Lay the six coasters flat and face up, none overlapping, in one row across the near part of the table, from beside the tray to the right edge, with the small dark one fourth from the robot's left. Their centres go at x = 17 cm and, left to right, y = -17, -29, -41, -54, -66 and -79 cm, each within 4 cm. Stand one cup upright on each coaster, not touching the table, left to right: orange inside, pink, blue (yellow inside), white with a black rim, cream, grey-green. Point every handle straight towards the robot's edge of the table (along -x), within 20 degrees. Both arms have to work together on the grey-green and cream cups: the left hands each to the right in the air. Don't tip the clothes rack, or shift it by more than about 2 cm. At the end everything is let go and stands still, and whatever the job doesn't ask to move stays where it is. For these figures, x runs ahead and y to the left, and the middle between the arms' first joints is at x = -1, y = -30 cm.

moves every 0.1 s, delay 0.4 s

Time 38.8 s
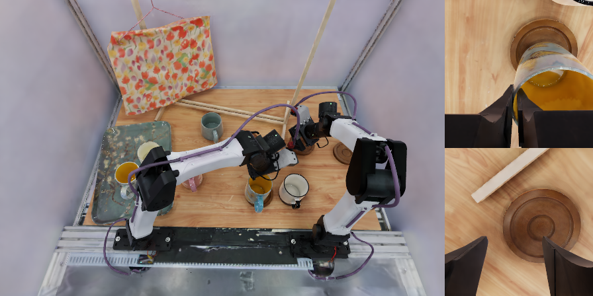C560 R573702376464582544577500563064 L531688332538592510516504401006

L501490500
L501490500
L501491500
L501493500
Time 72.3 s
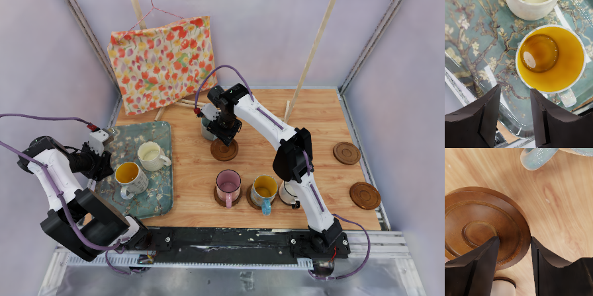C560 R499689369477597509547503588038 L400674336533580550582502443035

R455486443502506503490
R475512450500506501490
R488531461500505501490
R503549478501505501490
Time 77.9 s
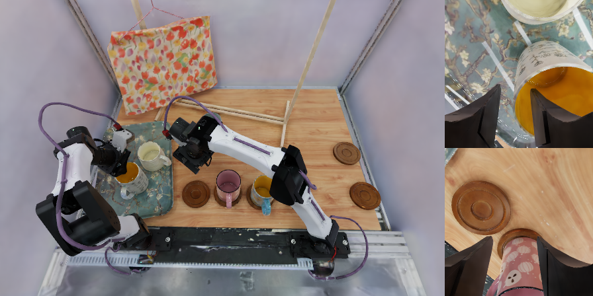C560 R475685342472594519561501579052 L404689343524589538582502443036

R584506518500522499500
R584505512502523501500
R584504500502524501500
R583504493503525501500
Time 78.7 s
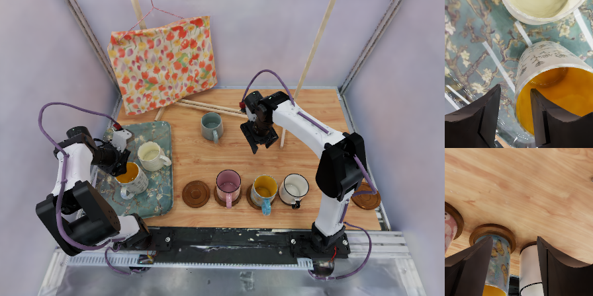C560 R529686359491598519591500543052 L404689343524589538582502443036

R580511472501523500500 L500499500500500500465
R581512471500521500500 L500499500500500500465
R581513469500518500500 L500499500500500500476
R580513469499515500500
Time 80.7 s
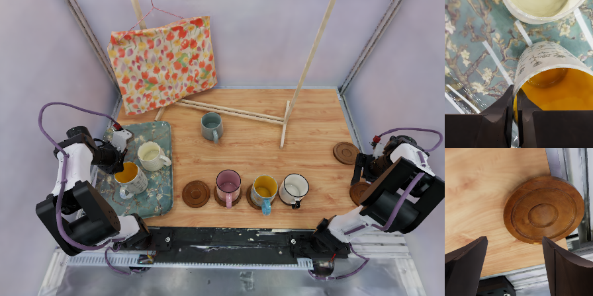C560 R625703328508598517593499464064 L404689343524589538582502443005

hold
hold
hold
L501486500
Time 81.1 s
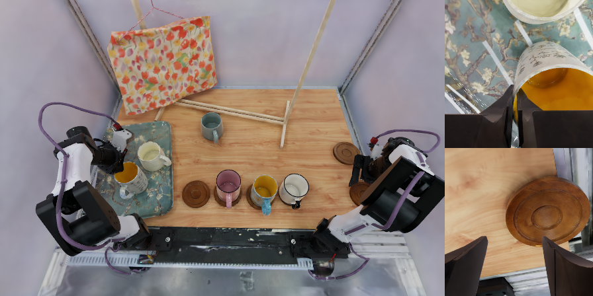C560 R624704328506598518594501466064 L404689343524589538582502443005

L501474500
L517461497
L533454495
L557463487501498500496
L572471481500496500496
L576483478499492500496
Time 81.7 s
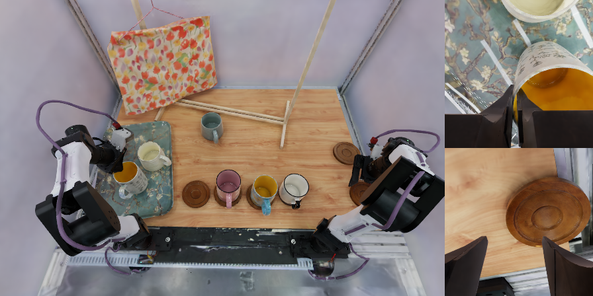C560 R624704328505598518594501466064 L404686343524590537582501443005

L575494479498488500496
L571504481496485500496
L567506487498483501496
L563514494501481501496
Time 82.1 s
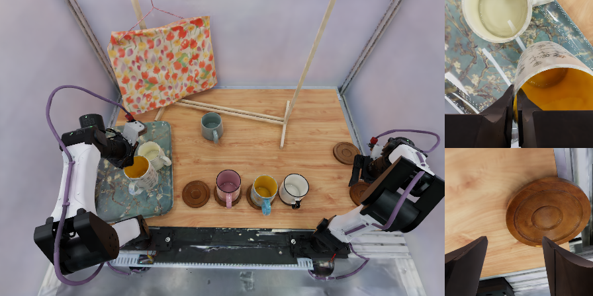C560 R624704328505598518594501466064 L422674341526589538578504438005

L562521501504481501496
L544530509506481500496
L528534515507483499496
L512521519509485497496
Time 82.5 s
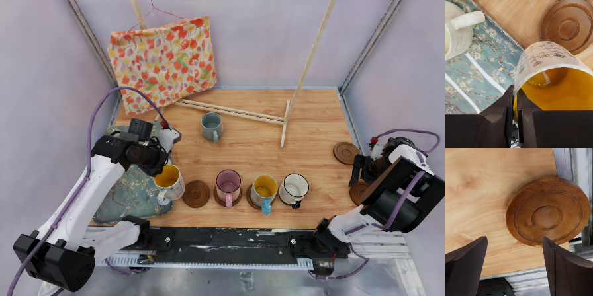C560 R624704328505598518594501466064 L446673333527591532576500435005

L505507521510488498496
L506497521510492497496
L506496518510495497496
L505497516508496498496
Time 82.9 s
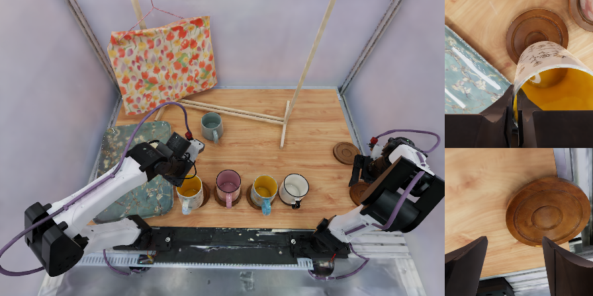C560 R624704328506598518594501466064 L462684327521593529581501441005

L504497515508497498496
L503497513507497498496
L503499509505498499496
L502499505503499499496
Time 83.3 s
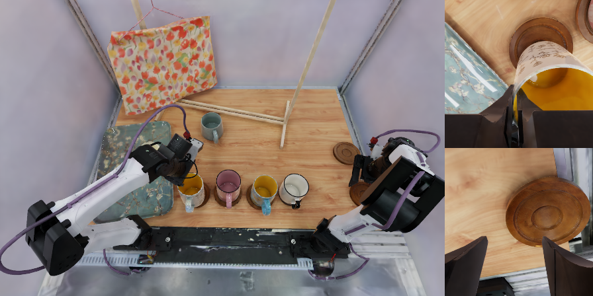C560 R624704328505598518594501466064 L462685330519592533584502447005

L501499503
hold
hold
hold
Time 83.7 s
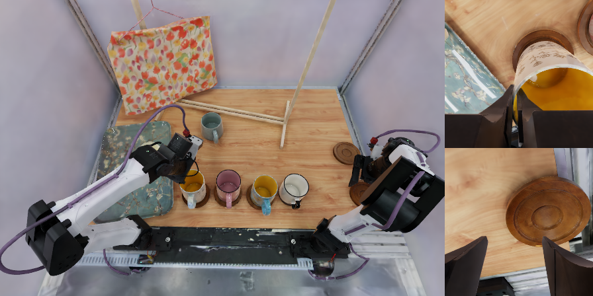C560 R624704328505598518594501466064 L463685333519590539586504449005

hold
R503507499503501498500 L500503498
R505513498507501497500 L500507498
R505519498510500495500 L500511498
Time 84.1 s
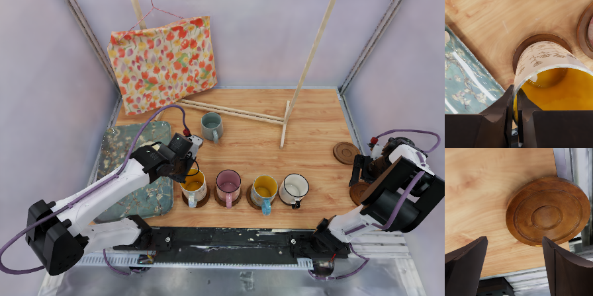C560 R624704328506598518594501466064 L464684333520590540586504449005

R503521499513499495500 L501511499
R503517505513498494500 L502509501
R506514510511497494500 L503508502
R506512511509497495500 L503506502
R504511509506497496500 L501506500
R501509506504498498500 L500504499499501500524
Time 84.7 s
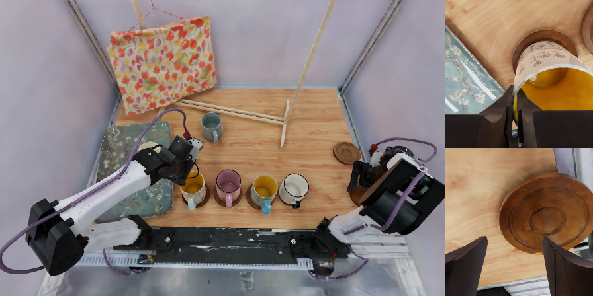C560 R624711325507597521593502463064 L463688332519590539586504449005

R500507504503498499500 L500504498499501500524
R499506503502498499500 L500500498499501501521
R498505502502498500500 L498497496498501502500
R497505501 L497484495497501502500
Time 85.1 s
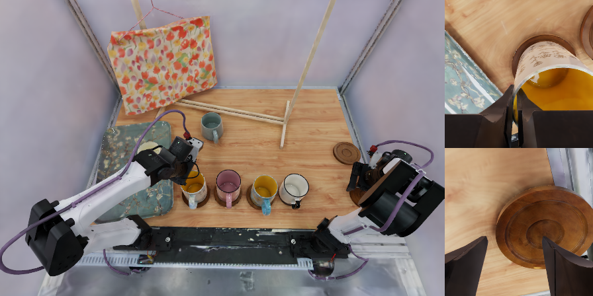C560 R626713327511596527593500463064 L463688333520589540586504449006

R496506500 L497471495497501502500
R497505500 L499446499499498501500
R497504500 L499430501501495500500
R497504500 L508442522505485498500
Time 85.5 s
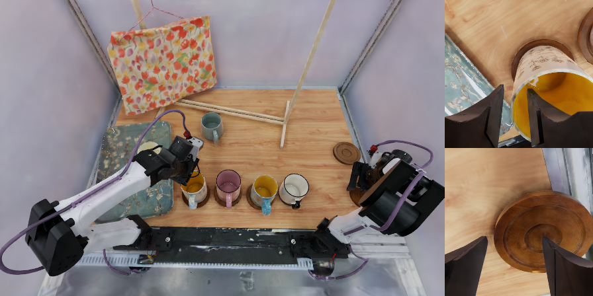C560 R627714327512595528593500463064 L464688334521588542586503449028

R497504500 L516464543508476497500
R497504500 L523504561512466498505
R497504500 L529524573518460497505
R497504500 L534534581525456496510
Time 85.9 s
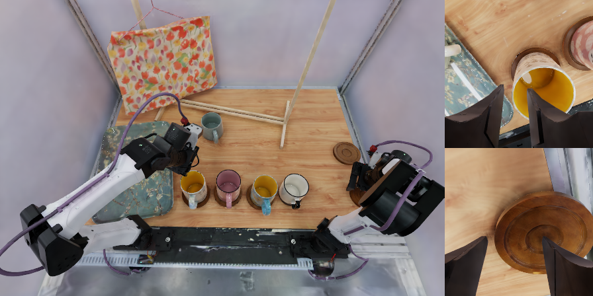C560 R626714327511595529593500464064 L467669338526584548587501451028

R497504500 L534531585531455495506
R497504500 L531534585531458497508
R497504500 L529535583529462499500
R497504500 L520526564524472498500
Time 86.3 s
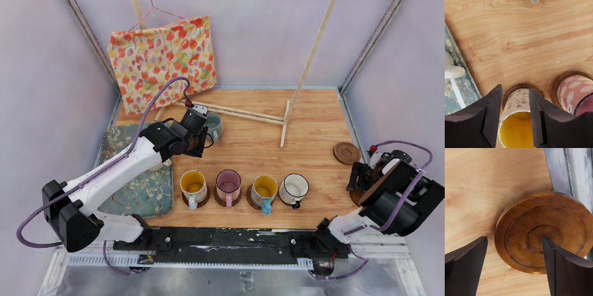C560 R626714327511595529593500464064 L476668354513577562597503476033

R497504500 L511520544519481498500
R497503500501498500460 L500507521513488499500
R497503500501498500460 L497499511509492500500
R496502500501499501460 L494501505505494502500
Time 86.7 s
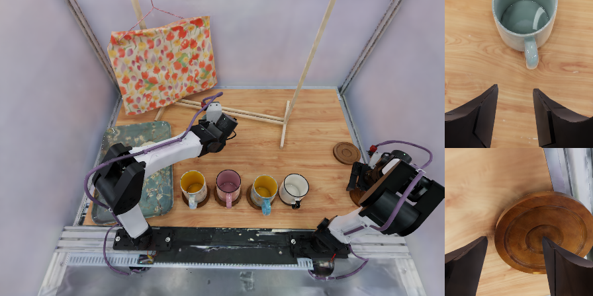C560 R626714327511595529593500464064 L485682374490564576600506508041

R495502499500499501465 L493505501502496504500
R495502499500499501465 L493507499500497505500
R495502498500499502465 L492508498499497506500
R495502498 L493509497499498505500
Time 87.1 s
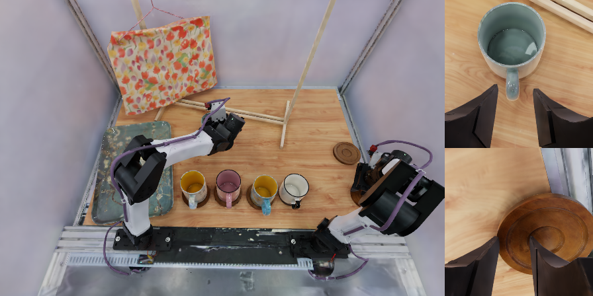C560 R627714328512595530593499464036 L490686384482552584597497522042

R495502498 L494508497498499505500
R495502499 L496505497498499503500
R495502499 L497503497
R495502498 L498503498
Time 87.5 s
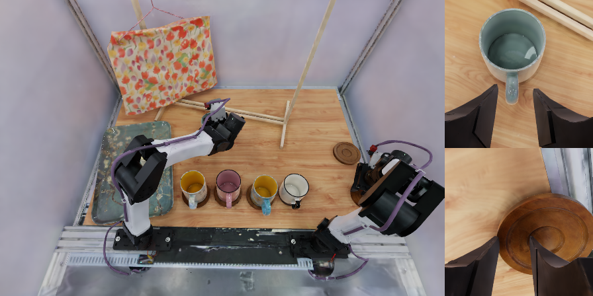C560 R627714328512595530593499464036 L489685385480550584597497524042

R495502498
R495502499
R495502498
R495502499 L501499501
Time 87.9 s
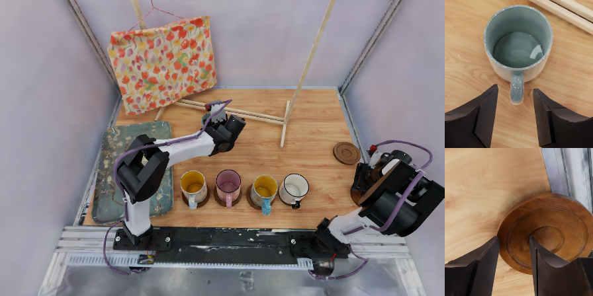C560 R627714328512595530593499464036 L488687385478550584597501526042

R495488498 L501498501
R495474499 L501498501
R479469500 L501498501
R466464503 L501498501
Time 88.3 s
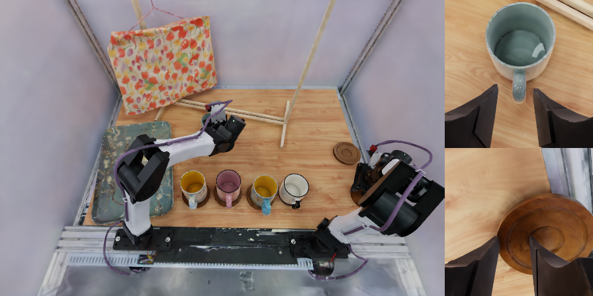C560 R627714328512595530593499464036 L487687384477551583597502526042

R467484505 L501498501
R472507502 L501498501
R485518494497504500490 L501498501
R498512496497505499490 L502498501
R507499504500504496490 L502499501
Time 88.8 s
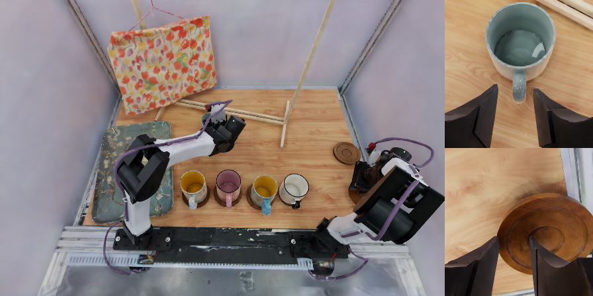C560 R621708329510594532594501467036 L487687384477551583597502526042

R509495506502503495490 L501499501
R508495505501503496490
R507495504500502496490
R506496503500502497490
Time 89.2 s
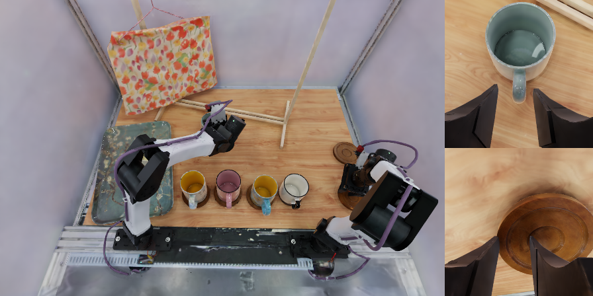C560 R613712326506595529594504467036 L488687384477551583597501526042

R505496503500501497490
R504496503
R504496504
R502496504
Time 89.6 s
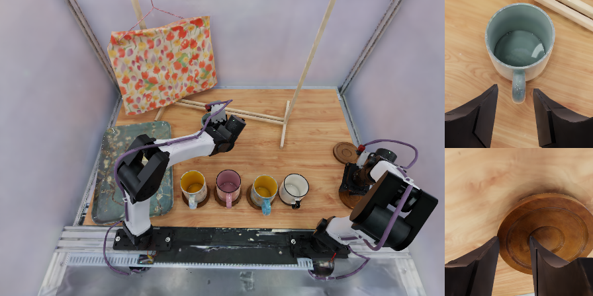C560 R614712327508595530594502466036 L488687384477551583597501526042

R502497503
hold
hold
hold
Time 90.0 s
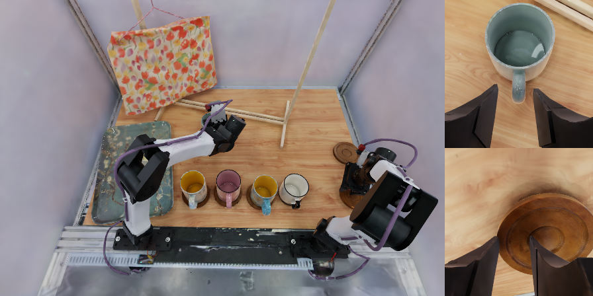C560 R615712328510595529594500465036 L488687384477551583597501526042

R499503500 L501510502
R499506500 L501521505
R499510500 L499531509
R498513498 L497540511
R497516496 L493539511
R495519493498500502490 L490532512
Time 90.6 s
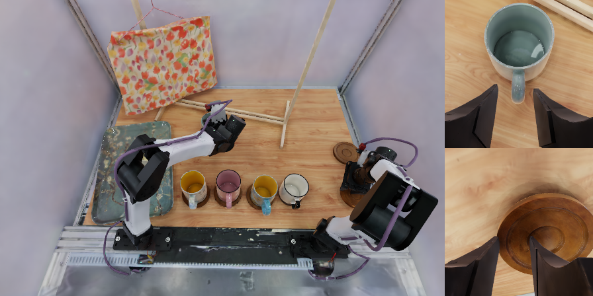C560 R616711328511595530594500465036 L488687385478550583597500526042

R494516493498500503490 L490523511
R495513493498500502490 L491518509
R495510494498500502515 L492514504
R495509493498500502515 L492513501499501503500
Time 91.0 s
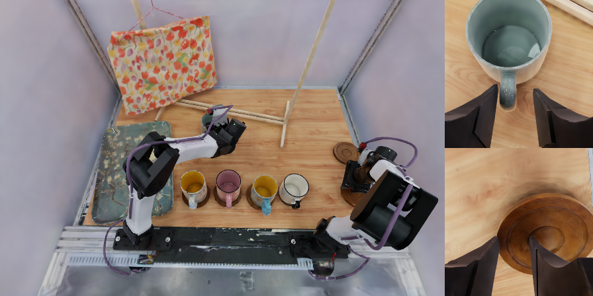C560 R617712330513594532594499465036 L489696387479551584597499525042

R494505492497500503514 L491511499498501503500
R494502492497500503500 L491511499498501503500
R494491492497500503500 L491510499498500503500
R494480492497500503500 L491510499498500503500
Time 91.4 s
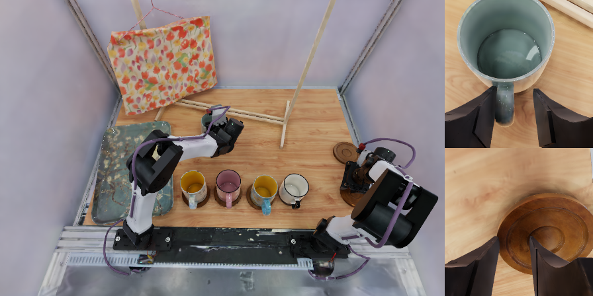C560 R617713330513594532594499465042 L489699390479550584597498525042

R485461501496499503500 L491509499498500503460
R476446510495499503500 L494507499499500502460
R459440519489497505500 L497504499499500501471
R445443520483498508500 L499502499499500501485
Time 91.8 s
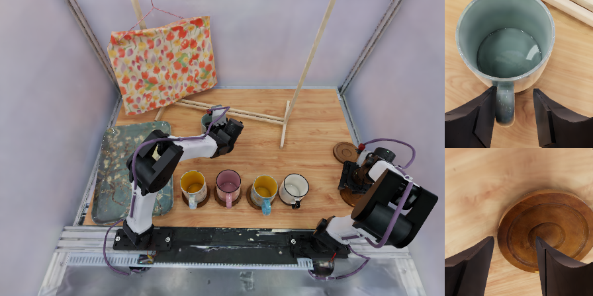C560 R616713329512594531594500465050 L489699390480550584597498524042

R438448517477499509500 L499502499499500501485
R437454512473501510500 L499502499499500501484
R442458506472503508500 L498488499
R446459503474504507500 L499474499
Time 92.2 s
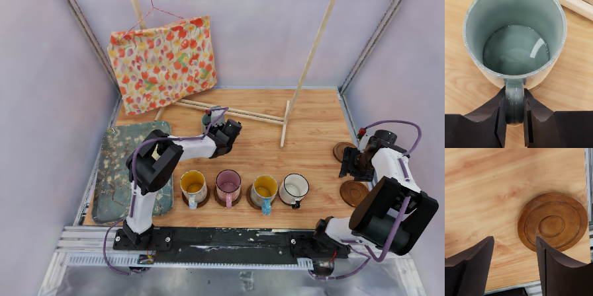C560 R613699336512594533595499469050 L487701390479550584597500524016

R457466496478505504500 L499460499
R467473491481505503500 L499446499
R482486483484505501500 L499448499
R492493480487504501500 L500451501504499498490
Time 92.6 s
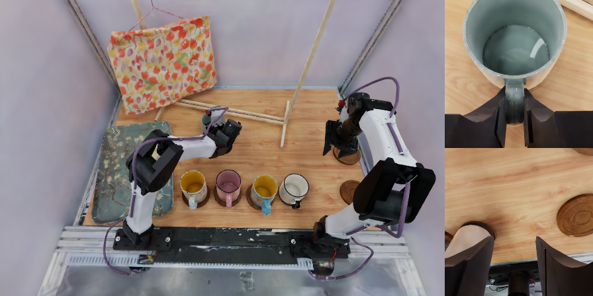C560 R592679352502598520597502477050 L487701390479550584597500524017

R498499481489503500500 L501453505507498496490
R500500484492502500500 L504454508509498494490
R501501489494501500500 L505455509509498494490
R501501491495501500500 L505455509510498494490
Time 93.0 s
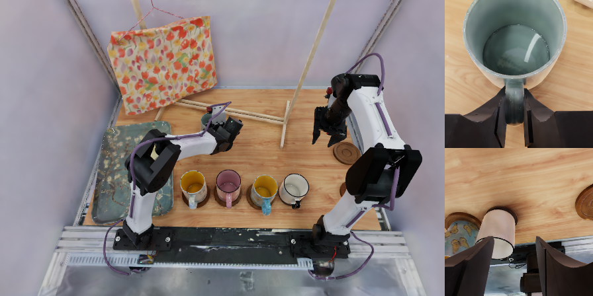C560 R582671356500600510597503475050 L486699389477556580597507523017

R501501492495501500500 L505456510510498493490
R501501494496501499500 L505460510510498493490
R501501497 L504471508508498495490
L501486505505498498490
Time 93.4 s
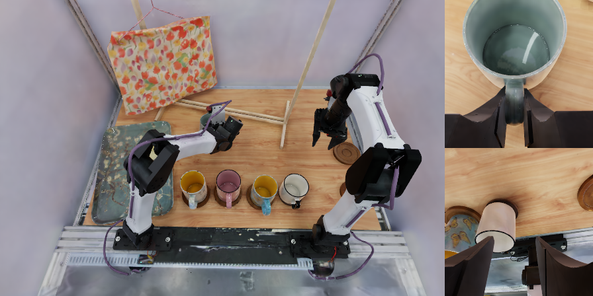C560 R581671353499600506596502474050 L486699388477557579597509522017

L499500503502498501490
L498507501
L498507501
L499508500
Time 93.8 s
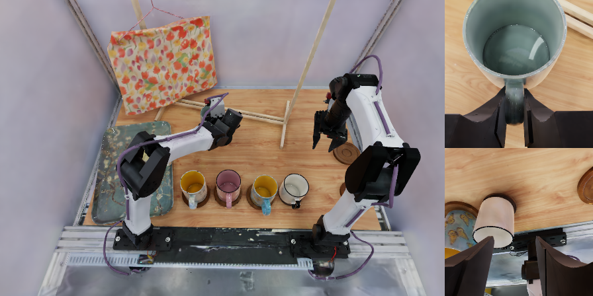C560 R581671351500600501596500473050 L488687390480552583597501523017

L500508500
L500508500
L501509499
L501509499
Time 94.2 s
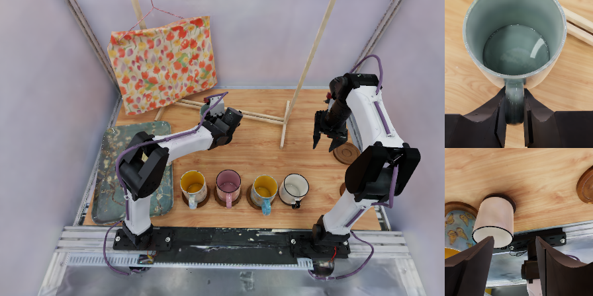C560 R581671351500600501596500473050 L487685390479551583597500524017

L500507499
L500504498
hold
hold
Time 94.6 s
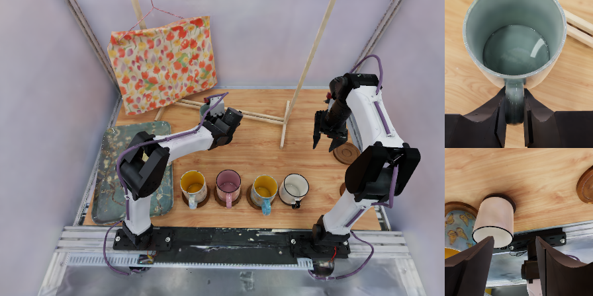C560 R581671351500600501596500473050 L487686391478550584597501525017

hold
L509500492500504499490
L518500485500508500490
L532499472500519500490
L545496462501530500490
L551490458502543498490
L555479462503551495490
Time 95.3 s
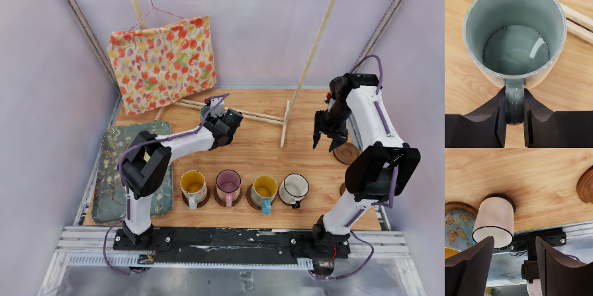C560 R581671351500600501596500473050 L487687391478551583597501525017

L556472471504556493490
L557469476505559492490
L560472478505562492490
L560476476504564492490
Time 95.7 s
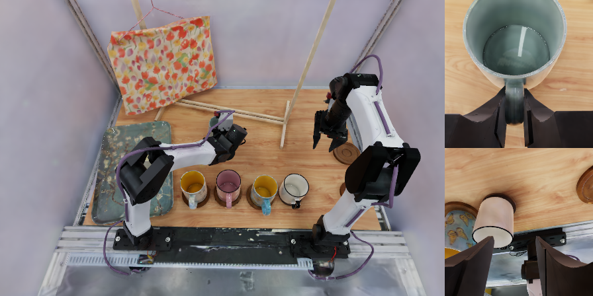C560 R581671351500600501596500473050 L496694378496554584600507500017

R489500502 L563476476504565491490
R478500504 L567475473504566490490
R458501508 L575474469505564490490
R445502510 L582474467504562489490
